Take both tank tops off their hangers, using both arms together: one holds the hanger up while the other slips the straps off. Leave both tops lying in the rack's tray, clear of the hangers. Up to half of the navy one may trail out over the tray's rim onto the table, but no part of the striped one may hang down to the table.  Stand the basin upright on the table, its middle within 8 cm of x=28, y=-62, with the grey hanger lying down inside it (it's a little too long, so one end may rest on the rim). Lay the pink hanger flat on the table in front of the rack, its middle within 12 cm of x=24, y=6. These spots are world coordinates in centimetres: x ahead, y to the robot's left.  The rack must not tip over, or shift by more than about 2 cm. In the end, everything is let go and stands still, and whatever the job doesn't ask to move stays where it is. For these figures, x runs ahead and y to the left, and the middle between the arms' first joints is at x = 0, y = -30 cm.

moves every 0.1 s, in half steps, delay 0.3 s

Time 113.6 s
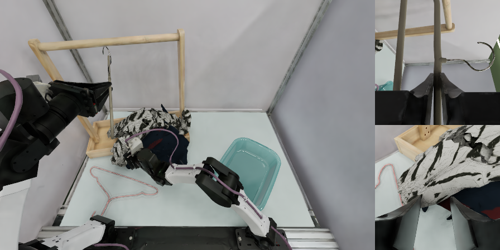C548 R429674367424518563564500577045 L444565353516507598518402504011

R496514512498500494500
R497516514498500494500
R497516514497500492500
R497516514497500492500
R497516514497500492500
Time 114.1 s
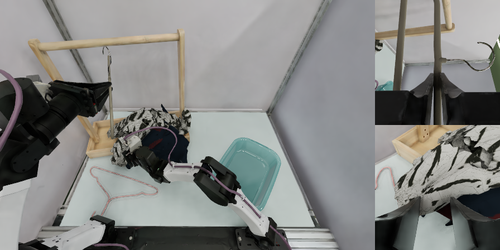C548 R427674370424518563564500577045 L444565353516507598518402504011

R497516514497500492500
R496518512497500492500
R496518512497500492500
R497518514497500492500
R499518513497500492500
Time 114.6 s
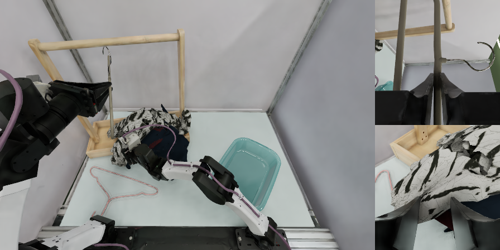C548 R425674372425518563564500577045 L444565353516507598518402504011

R499518516497500492500
R499518516497500492500
R497518514497500492500
R497518514499500491500
R497516514499500491500
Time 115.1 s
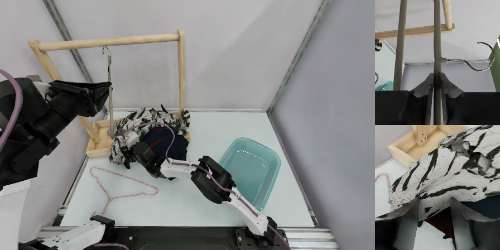C548 R423674375425518563564500577045 L444565353516507598518402504011

R497516514500500493500
R499516516498500494500
R499516516498500494500
R499516516499500491500
R499514516499500491500
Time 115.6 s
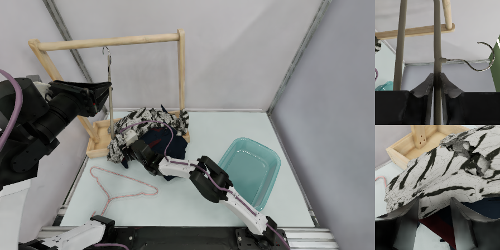C548 R421674377425519563564500577045 L444565353516507598518402504011

R497514517499500491500
R497516514499500491500
R497518514499500491500
R499518516499500491500
R500518514499500491500
